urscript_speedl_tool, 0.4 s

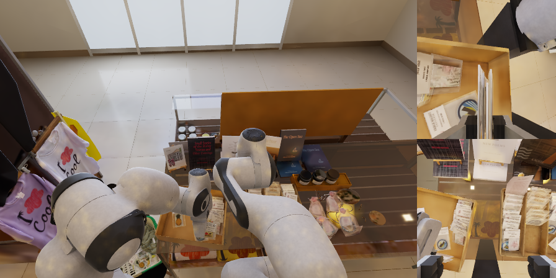R 131 758 447, 0 100 3, 100 0 8, 78. L -28 962 344, 7 92 -39, -14 -38 -92, 12. Camera 1087, -1 75 66, 100 1 0

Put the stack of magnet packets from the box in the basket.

speedl(in_tool([0.000, 0.000, 0.000, 0.00, 0.00, 0.00]), a=5) # right
rq_move(0) # right
speedl(in_tool([-0.038, 0.009, -0.027, 0.01, 0.04, -0.13]), a=5) # left
rq_move(248) # left
